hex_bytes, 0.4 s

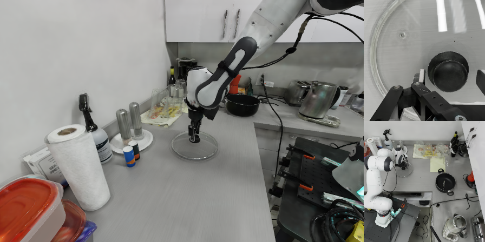R 71 438 641, 2 100 1, -41 2 -91, 69. Camera 494, 0 48 88, 100 -1 0

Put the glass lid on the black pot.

8048038057FE7FA7F8B49
